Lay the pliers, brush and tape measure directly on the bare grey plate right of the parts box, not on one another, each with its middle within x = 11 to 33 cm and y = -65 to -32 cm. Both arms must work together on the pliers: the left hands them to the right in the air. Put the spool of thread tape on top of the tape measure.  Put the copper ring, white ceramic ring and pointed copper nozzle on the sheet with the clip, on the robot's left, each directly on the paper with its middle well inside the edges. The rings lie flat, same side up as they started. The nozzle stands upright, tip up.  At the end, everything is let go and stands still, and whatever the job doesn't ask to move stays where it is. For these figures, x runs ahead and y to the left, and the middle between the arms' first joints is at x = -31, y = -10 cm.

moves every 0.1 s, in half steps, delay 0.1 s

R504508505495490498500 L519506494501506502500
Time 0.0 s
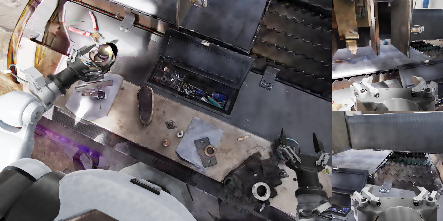C573 R600658283514525596599498486090e546666138 L448655351563521575576503435090e374665212

R508518509491480493500 L540512487500512504500
R519524514486474489500e604432483 L557516482500520509500e450464535
R522528515484472489500e616416486 L566516480500522511500e438454549
R519530514482470488500 L565522478500524511493
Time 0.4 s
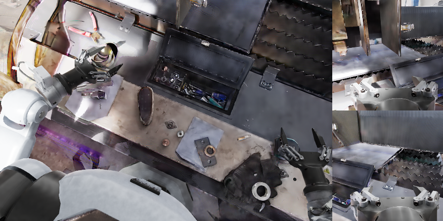C573 R601661286500531595600493502090e559659137 L457656349569524569569507428090e368661217

R520530511482470488500 L567522478500526511493
R518526512484470487500 L566518480501528513493e452458580
R518522512484470487500e590420526 L567514479504530514500e450446590
R517518508481470486500e583414531 L564512477505530515500
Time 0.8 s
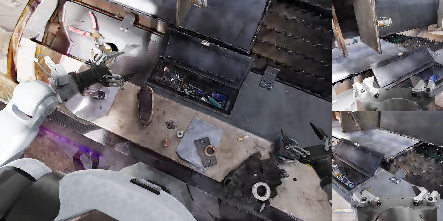C573 R603665289482543589596486526090e579644140 L472659345578529555554513417083e359653231

R515518504481470486500 L562510471504530518500
R514516503481472486500 L558502464506532519494
R515514500481472486500 L557496460509532520495e471418600
R513510499482472484500 L547490453508530523494e474404596
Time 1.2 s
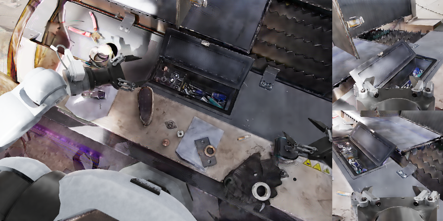C573 R604668291468556576586482548090e594628147 L485660338584538538532522408080e353643249

R513510494482474484500 L542486447509528525500
R509508492480472485500 L537480440510528522495
R509506490480472485500 L531480436510526522500
R507506486479474483500 L528482433508524523495e503370573
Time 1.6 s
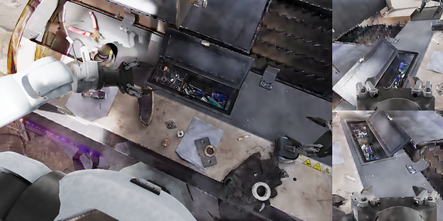C573 R604670290461569561571481568090e603612157 L494658328583550524509531405074e350624267

R505506482479474483500 L526482434507522525500e515340574
R505506481481472482500 L523490433508522527500
R505506481481474482500 L525492432507522525500
R503508477481474482500 L527498432504522524495e574310551
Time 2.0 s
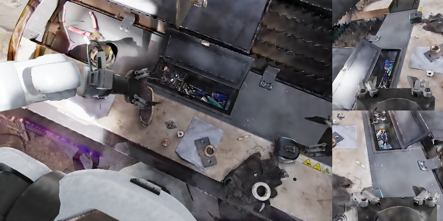C573 R605671286460581542554484582090e608598167 L499655314576563514489534407071e355596280

R502508475481474482500 L529502435504520524495e595300544
R501510473480474480500 L523516447504518529494
R501510471482474479500 L533518444500520526500
R497510473483476481500 L539522450499520522495
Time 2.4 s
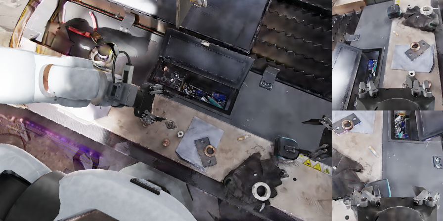C573 R605673281466591524536489593090e609589175 L506657301565576504470531410065e374563290

R495512474484478483500e496452530 L542526456498518520500e633412529
R497510477487480484500e492452527 L545532459498518520500e637422525
R499510478489484485500 L544536466500518520500
R499508483491488489500 L546536465496516517500
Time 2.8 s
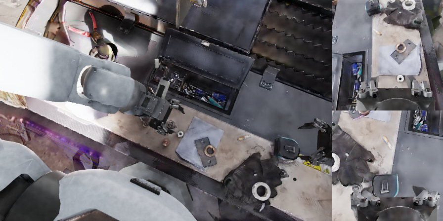C573 R605675276475596510521496598090e608581180 L514663291552585496454524414061e400547297

R497506484492488492500 L548538464494514516500
R499506487493490494500e490462517 L549540468493514514500e623482512
R497508488495492493500e487458521 L550540470495514513500e619490507
R502504488495494493500 L544538476497512512500
